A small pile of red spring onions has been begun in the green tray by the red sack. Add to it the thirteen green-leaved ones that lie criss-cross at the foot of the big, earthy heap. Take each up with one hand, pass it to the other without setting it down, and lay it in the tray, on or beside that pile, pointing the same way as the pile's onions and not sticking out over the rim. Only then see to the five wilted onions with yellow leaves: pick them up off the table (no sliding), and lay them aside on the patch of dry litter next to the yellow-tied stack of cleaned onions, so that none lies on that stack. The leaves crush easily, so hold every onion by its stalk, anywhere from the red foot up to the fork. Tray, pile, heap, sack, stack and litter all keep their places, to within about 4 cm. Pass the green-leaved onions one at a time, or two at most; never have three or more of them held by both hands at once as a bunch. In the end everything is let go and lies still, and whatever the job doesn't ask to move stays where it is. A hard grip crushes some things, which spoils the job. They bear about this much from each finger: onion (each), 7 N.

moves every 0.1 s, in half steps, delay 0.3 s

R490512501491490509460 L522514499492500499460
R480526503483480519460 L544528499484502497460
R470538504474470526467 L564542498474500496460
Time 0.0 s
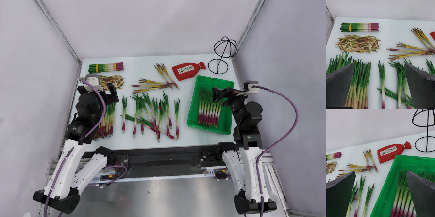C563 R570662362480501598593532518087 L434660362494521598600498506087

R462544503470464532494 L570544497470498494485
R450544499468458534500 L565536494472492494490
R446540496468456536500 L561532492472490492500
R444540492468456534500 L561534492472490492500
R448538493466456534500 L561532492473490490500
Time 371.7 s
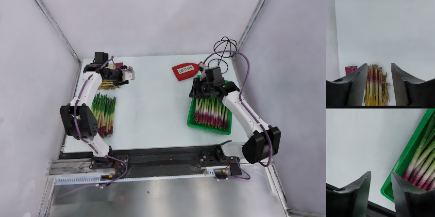C563 R541695374458575551591536521034 L452694399563568538503547412041

hold
hold
hold
hold
hold
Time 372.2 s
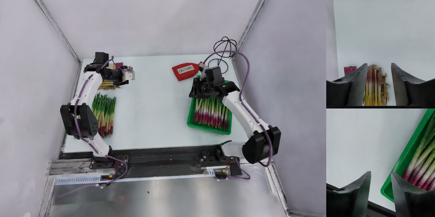C563 R541695374458575551591536521034 L452694399563568537503546411041

hold
hold
hold
hold
hold
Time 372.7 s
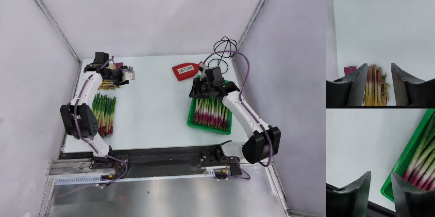C563 R541695374458575551591536521034 L452694399563568537503546411041

hold
hold
hold
hold
hold
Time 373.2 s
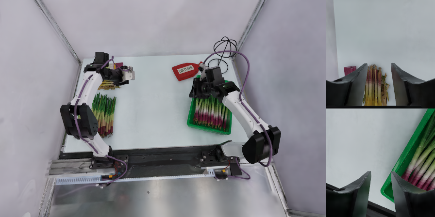C563 R541695374458575551591536521034 L452694399563568537503546411041

done
